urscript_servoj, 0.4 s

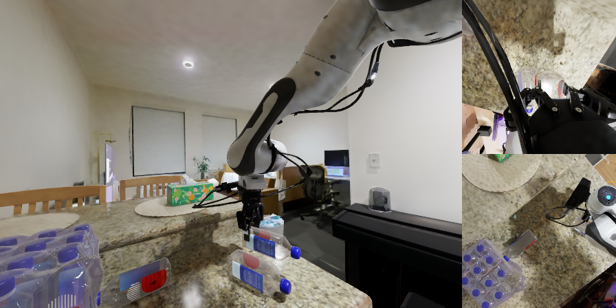R joints -15 -3 2 -139 1 137 161, 471 -113 94, 1 2 -100, 10 -99 -2, 52. Camera 113 328 363, 72 -70 2, -70 -72 -2
servoj([-0.2694, -0.0463, 0.0316, -2.4210, 0.0114, 2.3904, 2.8074])
rq_move(104)

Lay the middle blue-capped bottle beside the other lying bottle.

servoj([-0.2669, 0.0770, 0.0283, -2.4364, -0.0340, 2.5273, 2.8549])
rq_move(151)
